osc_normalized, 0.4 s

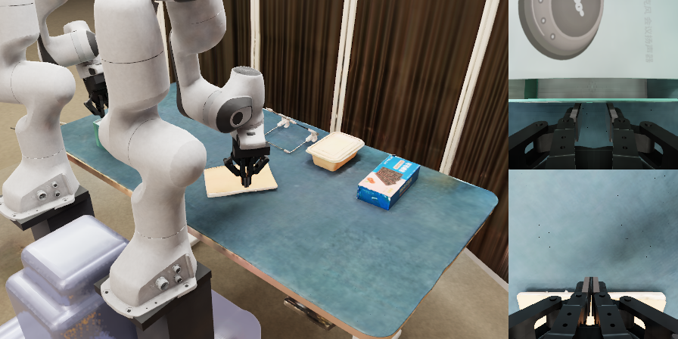R 339 -199 74, 3 5 -100, -79 61 0, 1. L 324 427 71, 0 -34 -94, -100 -3 1, 25. Camera -487 -933 807, 64 55 -53, 65 -76 0

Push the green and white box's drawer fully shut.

[0.000, 0.000, 0.000, 0.000, 0.000, 0.000, 1.00, 0.001, -0.089, 0.004, 0.000, 0.000, 0.000, 0.42]
